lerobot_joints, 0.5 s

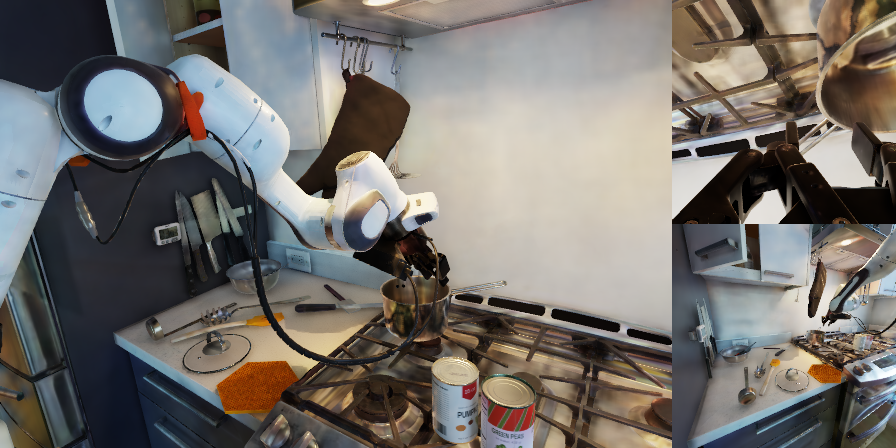R joints -17 30 0 -104 -10 169 13, 757 -227 211, 53 -20 -82, 36 93 0, 45. Camera 5 -572 564, 75 61 -26, 61 -78 -8
{"j1.pos": -17.5, "j2.pos": 30.0, "j3.pos": 0.4, "j4.pos": -103.6, "j5.pos": -10.1, "j6.pos": 169.3, "j7.pos": 13.2, "grip.pos": 51}

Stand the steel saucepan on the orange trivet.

{"j1.pos": -17.7, "j2.pos": 30.8, "j3.pos": 0.7, "j4.pos": -102.5, "j5.pos": -10.1, "j6.pos": 169.4, "j7.pos": 13.0, "grip.pos": 51}
